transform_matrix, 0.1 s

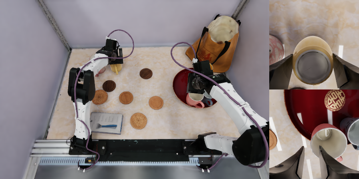R 283 -265 139, 50 -6 -86, -13 -99 -1, 29. L 555 188 71, 67 1 -74, 4 -100 2, 76. Camera -107 17 855, 49 4 -87, 1 -100 -4
right matrix: 0.855 -0.128 0.503 0.283 -0.115 -0.992 -0.056 -0.265 0.506 -0.010 -0.863 0.139; gripper: 0.029
left matrix: 0.739 0.044 0.673 0.555 0.046 -0.999 0.014 0.188 0.672 0.020 -0.740 0.071; gripper: 0.076

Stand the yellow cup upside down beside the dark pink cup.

right matrix: 0.856 -0.128 0.500 0.283 -0.116 -0.992 -0.055 -0.265 0.503 -0.011 -0.864 0.139; gripper: 0.030
left matrix: 0.761 0.052 0.647 0.549 0.047 -0.999 0.025 0.191 0.647 0.011 -0.762 0.064; gripper: 0.036
